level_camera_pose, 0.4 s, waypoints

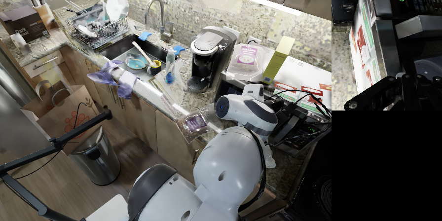R 469 623 487, 86 42 30, -39 91 -15, 0. Camera 889, 0 79 61, 100 0 0
R617656372586542530461591485000

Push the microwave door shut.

R610655369586542530461591485040
